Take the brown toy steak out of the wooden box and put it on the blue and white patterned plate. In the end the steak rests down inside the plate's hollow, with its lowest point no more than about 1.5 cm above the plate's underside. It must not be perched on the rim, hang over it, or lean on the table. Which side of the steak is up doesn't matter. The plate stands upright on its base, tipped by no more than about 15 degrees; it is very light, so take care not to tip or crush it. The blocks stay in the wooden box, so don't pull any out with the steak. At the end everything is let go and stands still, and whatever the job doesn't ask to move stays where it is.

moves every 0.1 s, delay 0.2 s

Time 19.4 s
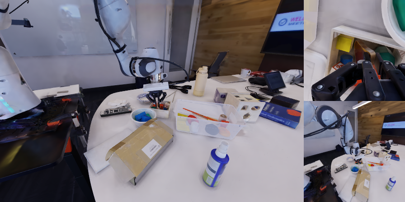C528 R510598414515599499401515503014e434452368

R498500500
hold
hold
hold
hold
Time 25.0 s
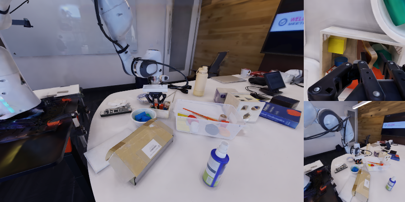C528 R507601415507600499401507512021e436455367

R501504501500500501490
R502504501500500501490
R502504501500500501490
R502503501
R502503501
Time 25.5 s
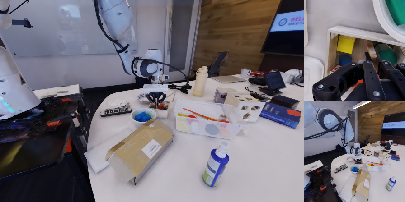C528 R508600415508600499401508512011e435455367

R502503501
R502500502
R502498503
R502490503
R501483502
R500472502
R498462501
R495447502500501499490
R491435502499502497490
R478435517497504490490
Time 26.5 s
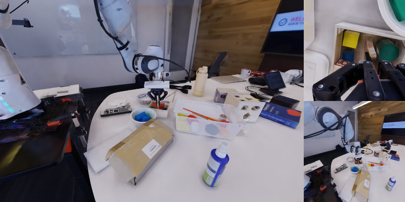C528 R511595417509600499401509512011e434452368

R467438532495506484490
R458458549494507478490
R462475541495505482490
R462489543496506481490
R475494527498505485490
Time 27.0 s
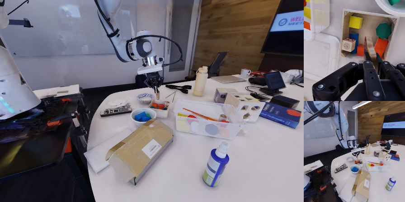C528 R506577427526596494405526516011e424437376

R476499533498505481490
R483498524499504486490
R478500538498505482490
R475508547497505481490
R473515553496506479490
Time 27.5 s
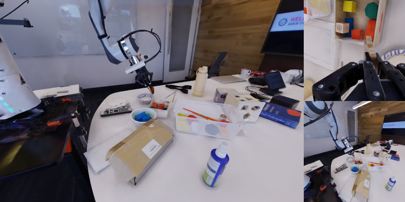C528 R495575441545588488414547519011e411435396

R478524549496505482490
R486530542497504485490
R498529525498502490490
R508527512499501494490
R512518503500501497490
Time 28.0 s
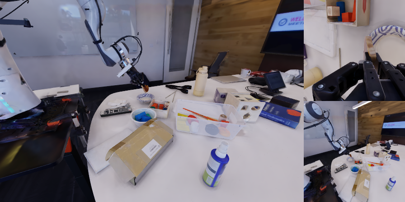C528 R483581459561577482426564521011e399441413

R512509500
R509503501
R506501502
R504501502
R503502501
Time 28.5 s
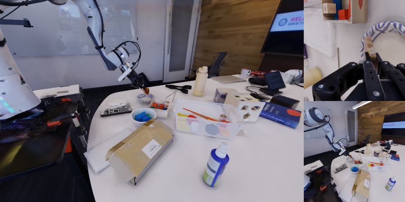C528 R484586460564575480429566522011e399447417

R503502501
R502503500
R501502501
R499502501
R498501501
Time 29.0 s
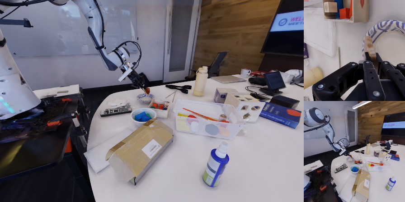C528 R486586460564574481429567522011e399448417

R498500501
hold
hold
hold
hold
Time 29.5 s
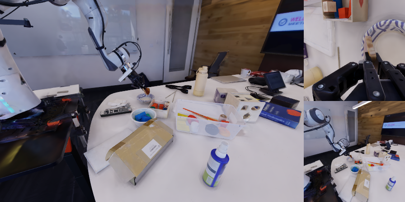C528 R485587460564575481429567522011e400448417

R499507500
R499514500
R498521501
R499527501
R500528502
R501528502
R502524503
R502521504
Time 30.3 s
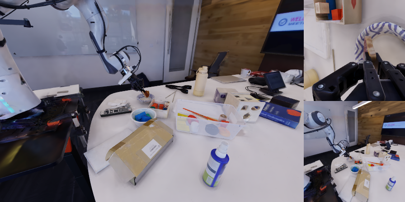C528 R484594460564575480429567522011e400453418

R502516504
R502513504
R502510503
R502509503
R501506503
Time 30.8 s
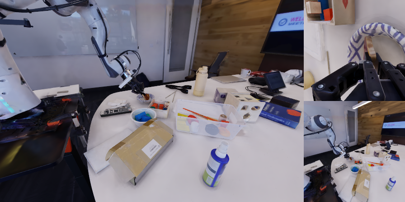C528 R484600460564574480429567522011e401458420

R501505502
R501503502
R501503502
R500503502
R500503502
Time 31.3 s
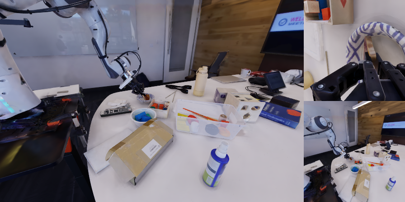C528 R485601460564574480429567522011e402460420

R500503502
R500502501
hold
hold
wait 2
R500499500500500500514
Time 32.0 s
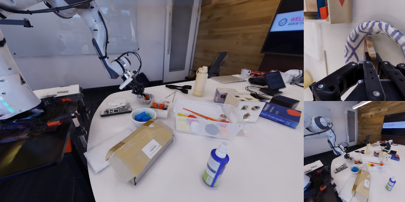C528 R485602461564575481429566522011e402460420

R500498500499500500513
R499498500499500500526
R498497500499500500516
R495495501499500500512
R492493501499500500506
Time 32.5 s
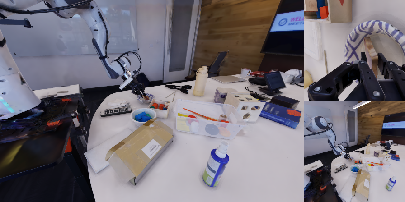C528 R485602461564575481429566522027e402460420

R488489503
R484485504
R481474504
R478464502
R480453498
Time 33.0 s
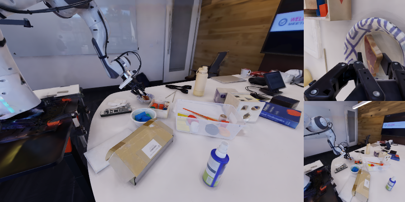C528 R484601463564575482428566522036e401459420

R482446494
R483447490497502500540
R483451488496502501540
R484463487496502501540
R485473487496502501539
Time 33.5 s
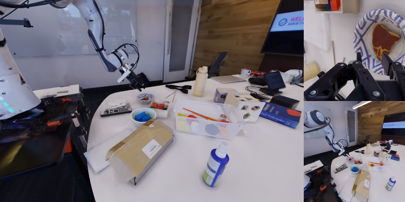C528 R482588466565574484429567523044e398450418

R486484487496502501529
R487490487495502501520
R487493489495501501510
R488493490496501501500
R489493491496501501500
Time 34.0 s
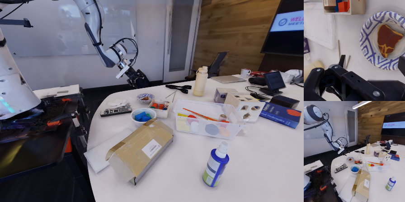C528 R480582465565574484429567523088e397443416

R490492491496501501500
R491492493497502501500
R493493495
R496496497
R499499498
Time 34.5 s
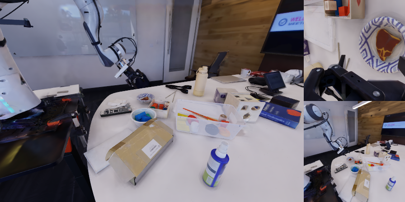C528 R478580463564574482429567522088e396442415

hold
R502502500
R502502501
R502502501
R502502501
R502502501
R502502501
R502502501
R502502501
R502502501
R502502502
R502502502
R501502502
R501502502
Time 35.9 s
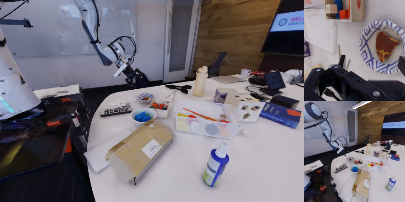C528 R477579462564575480429567522088e395440415

R501502502
R501501502
hold
hold
hold
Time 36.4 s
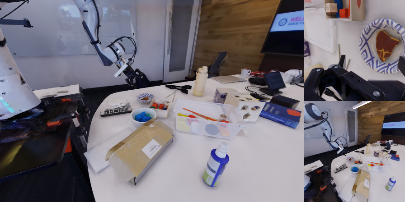C528 R478580463564574480429567522088e395441415

done
